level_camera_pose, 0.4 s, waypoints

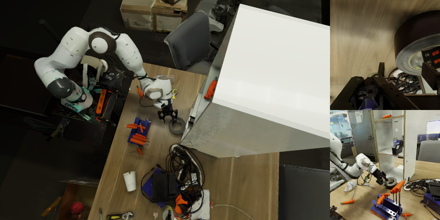R 25 1190 284, 10 78 -61, 99 -10 4, 54. Camera 1271, 0 95 30, 100 0 0
R506797321510578439599490504054

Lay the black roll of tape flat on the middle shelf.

R509806315512579440599488504054
